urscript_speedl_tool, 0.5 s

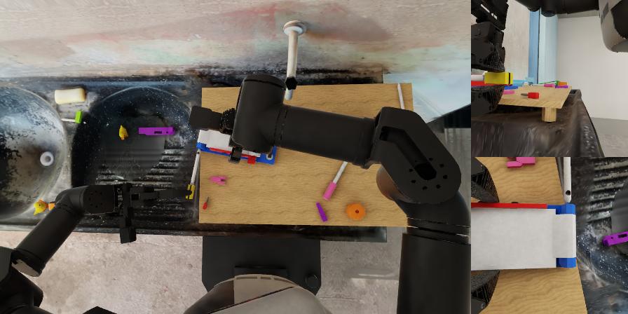R -71 832 151, -19 98 4, 20 0 98, 88. L -210 823 -4, 100 -1 8, 1 100 -1, 17. Camera 890, -9 99 12, 100 9 0

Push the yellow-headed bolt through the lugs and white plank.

speedl(in_tool([0.000, 0.000, 0.000, 0.00, 0.00, 0.00]), a=5) # right
rq_move(126) # right
speedl(in_tool([-0.010, 0.000, 0.002, 0.00, 0.00, 0.00]), a=5) # left
rq_move(255) # left
